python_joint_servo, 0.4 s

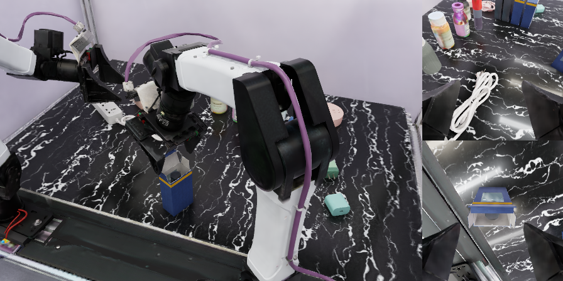R joints 54 91 77 -54 -7 -14, 186 -23 151, 13 37 -92, 94 -34 0, 86. L joints 12 87 44 14 79 27, 347 217 177, 38 -92 -10, -92 -39 3, 86. Camera -305 -324 651, 72 31 -63, 40 -92 0
right.servo_j([0.944, 1.586, 1.343, -0.943, -0.116, -0.250])
right.gripper.move(0.086)
left.servo_j([0.209, 1.525, 0.768, 0.249, 1.370, 0.469])
left.gripper.move(0.086)

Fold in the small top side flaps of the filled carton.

right.servo_j([0.942, 1.587, 1.285, -0.883, -0.113, -0.236])
right.gripper.move(0.080)
